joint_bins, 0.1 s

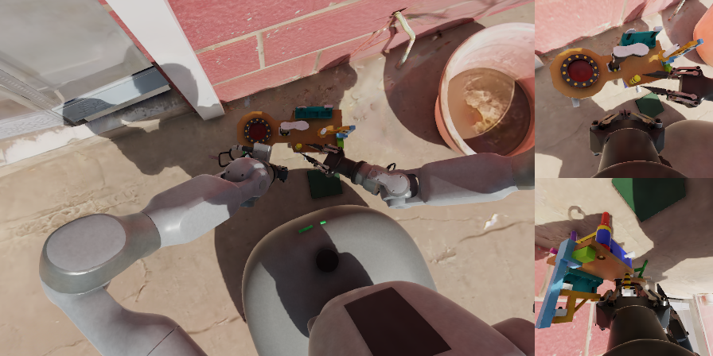R joints -8 43 -91 96 -122 -23 -28, 409 -54 160, 64 59 -50, -68 73 -1, 30. L joints -21 -59 101 -95 -121 20 -18, 378 34 152, 6 -33 -94, -52 -81 26, 0. Camera 312 99 1142, 5 -2 -100, -32 -95 0

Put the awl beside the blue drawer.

125 117 131 138 120 130 129 81 128 128 128 128 128 128 128 0
